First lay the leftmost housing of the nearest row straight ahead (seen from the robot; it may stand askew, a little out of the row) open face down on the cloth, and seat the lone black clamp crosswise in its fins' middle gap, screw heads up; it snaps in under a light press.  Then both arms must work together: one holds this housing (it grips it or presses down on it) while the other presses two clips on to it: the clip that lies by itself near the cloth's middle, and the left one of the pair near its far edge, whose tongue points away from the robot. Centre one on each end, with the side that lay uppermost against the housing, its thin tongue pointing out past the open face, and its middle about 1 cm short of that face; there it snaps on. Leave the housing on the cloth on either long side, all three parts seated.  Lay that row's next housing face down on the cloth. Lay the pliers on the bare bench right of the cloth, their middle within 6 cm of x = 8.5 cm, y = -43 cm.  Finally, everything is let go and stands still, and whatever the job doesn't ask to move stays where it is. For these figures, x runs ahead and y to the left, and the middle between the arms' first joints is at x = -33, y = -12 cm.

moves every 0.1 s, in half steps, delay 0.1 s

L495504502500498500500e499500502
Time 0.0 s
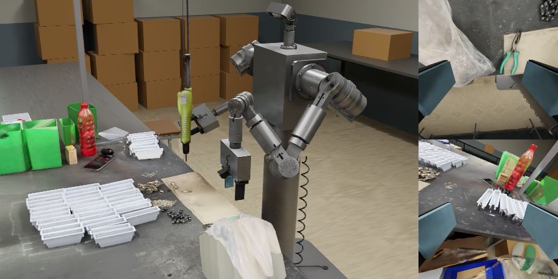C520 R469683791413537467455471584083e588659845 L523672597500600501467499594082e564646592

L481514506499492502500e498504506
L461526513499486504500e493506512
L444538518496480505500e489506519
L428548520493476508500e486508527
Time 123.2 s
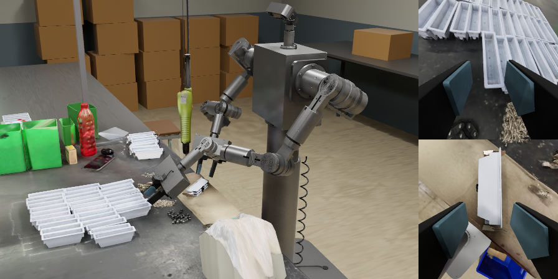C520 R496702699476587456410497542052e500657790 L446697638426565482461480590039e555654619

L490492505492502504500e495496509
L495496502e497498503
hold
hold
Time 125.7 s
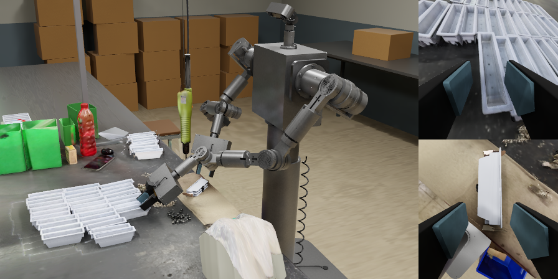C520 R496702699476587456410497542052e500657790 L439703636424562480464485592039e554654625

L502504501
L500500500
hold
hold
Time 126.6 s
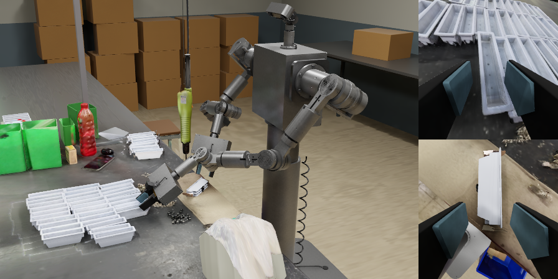C520 R496702699476587456410497542052e500657790 L439703637423561481464483592039e554654625

L507502488
L507504488
L510502485
L507502486
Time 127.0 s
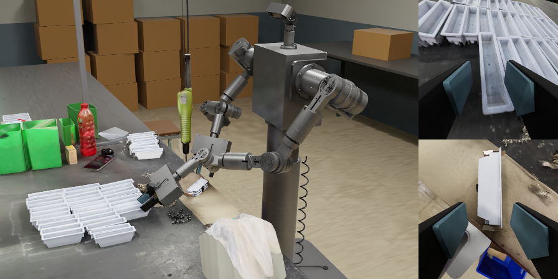C520 R496702699476587456410497542052e500657790 L440703634423561481464483592039e555655623

L503504492e507508505
L501502496e505508508
L503490499
L503476499
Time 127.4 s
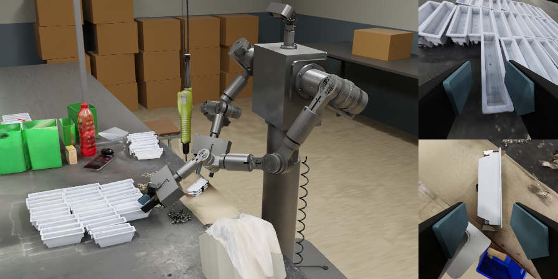C520 R496702699476587456410497542052e500657790 L441703633423561481464483592039e556656623

L498478506492498497500
L493486514484498492500
L492486521483498489500
L493484519484498492500
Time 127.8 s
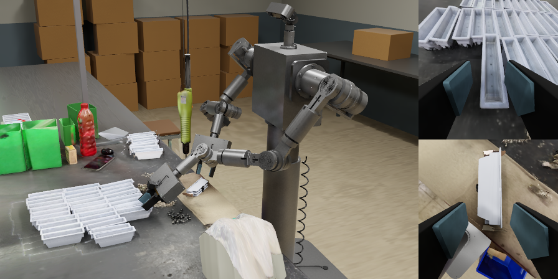C520 R496702699476587456410497542052e500657790 L442701633427564474461493592039e554654626

L494490511491500497500
L497496503
hold
hold
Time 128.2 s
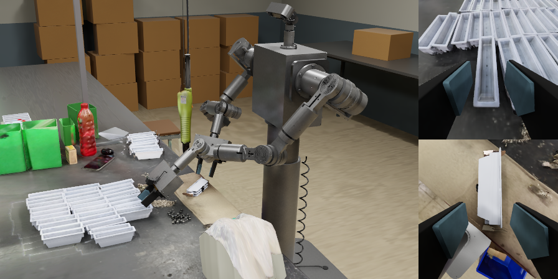C520 R496702699476587456410497542052e500657790 L441700635429564470461499592039e551651630

hold
L501514498e502502501
L501542496e502504505
L501548496e502502507
L503524499e500502504
hold
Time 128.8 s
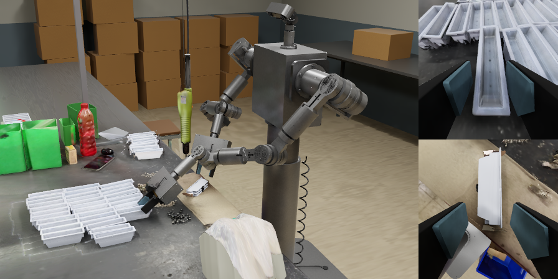C520 R496702699476587456410497542052e500657790 L441706634429564470461500592039e551651630

hold
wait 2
L500500500500500500495
L500500500500500500495
L500500500500500500491
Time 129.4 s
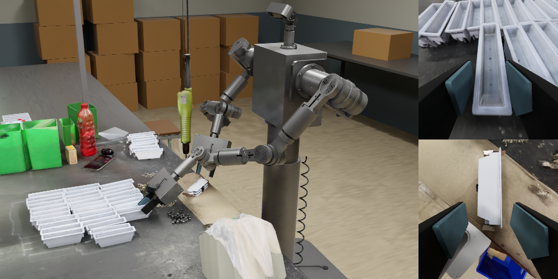C520 R496702699476587456410497542052e500657790 L441707634429564470461500592036e551651631

L500500500500500500491
L500498500500500500491
L500500500500500500491
L498500499500500500495
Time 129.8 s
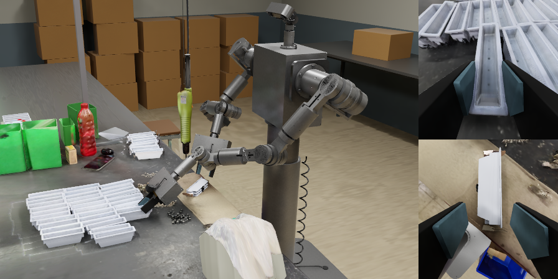C520 R496702699476587456410497542052e500657790 L441706634429564470461500592028e551651630

L501500498500500500495
L511478498500500500495
L518458496500500500505
L520454497
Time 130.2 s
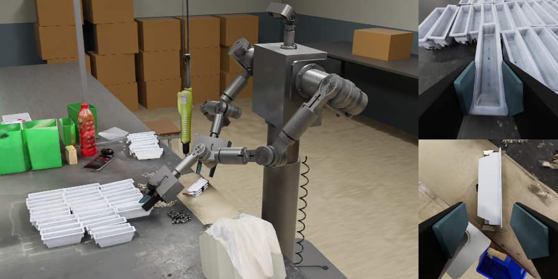C520 R496702699476587456410497542052e500657790 L442703634429564470460499592028e552652629

L522452498
L520452497
L521454495
L521452495
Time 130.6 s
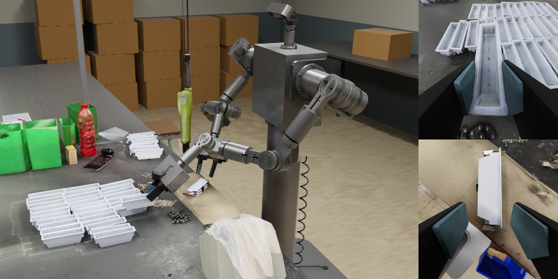C520 R496702699476587456410497542052e500657790 L447692633429564470460499592028e555655625

L521452495e510508497
L511472498e507508505
L502496501
hold
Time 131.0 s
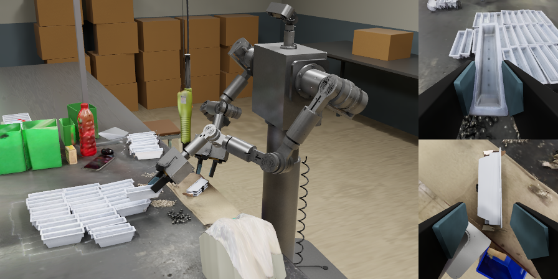C520 R496702699476587456410497542052e500657790 L451685633429564470461500592028e556656624

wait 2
L504506501506502500500e507506492
L510522508523502506500e526520476
L519534511540504513500e550534457
L534532513554506516500e573542442
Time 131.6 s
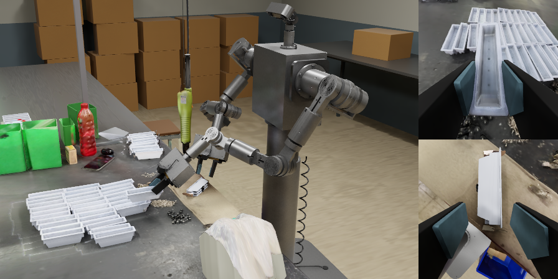C520 R496702699476587456410497542052e500657790 L452688635426564480463487592028e561659620

L546514513564504517500e589542433
L555490514565504520500e598534432
L562466512563504521500e599524434
L563452508555504518500e590514442
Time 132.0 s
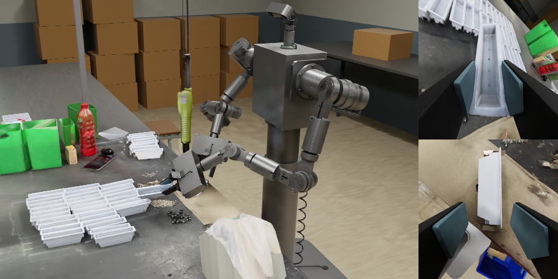C520 R496702699476587456410497542052e500657790 L462687639417554514473439575028e579667607

L553452507542504513500e570506456
L533470504523504508500e541500475
L511490500508502503500e514500490
hold
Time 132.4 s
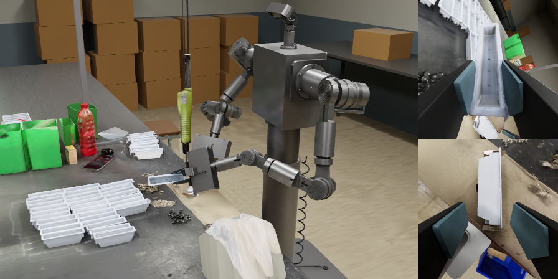C520 R496702699476587456410497542052e500657790 L471679641413540529481420557028e592668599

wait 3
L502502501e504502501
L506504507506500502500e511506504
L510508514516500504500e522508504
L516514519522500504500e530510505
